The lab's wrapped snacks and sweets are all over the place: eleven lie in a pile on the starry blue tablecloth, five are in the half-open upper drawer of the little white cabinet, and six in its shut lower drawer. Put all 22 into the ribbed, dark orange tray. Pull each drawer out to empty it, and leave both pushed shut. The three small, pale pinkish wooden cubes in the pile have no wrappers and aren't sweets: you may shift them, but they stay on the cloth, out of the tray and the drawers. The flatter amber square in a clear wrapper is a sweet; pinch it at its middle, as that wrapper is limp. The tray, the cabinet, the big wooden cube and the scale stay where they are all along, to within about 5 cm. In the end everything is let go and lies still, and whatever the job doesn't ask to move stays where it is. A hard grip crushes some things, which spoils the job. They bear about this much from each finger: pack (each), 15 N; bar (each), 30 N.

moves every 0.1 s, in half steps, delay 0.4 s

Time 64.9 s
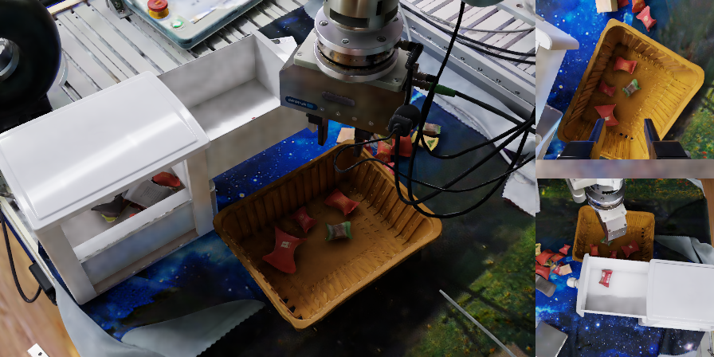C553 R524632369504600499407504537041

R417520587501420496500
R451524552502446498500
R478526525502468498500
R490520510502482500500
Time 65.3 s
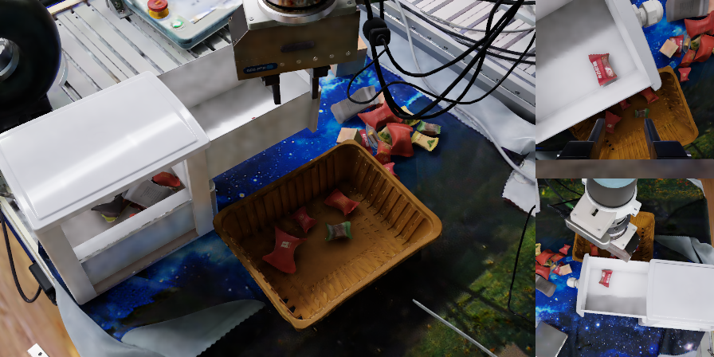C553 R511627383507600502401507485041

R496514503500492500500
R500510500
R500506500
hold
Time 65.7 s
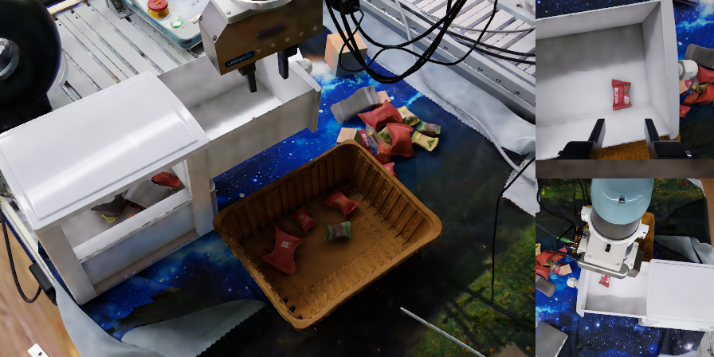C553 R501629393507600504411508455041

hold
R500536502
R500570502
R502608502
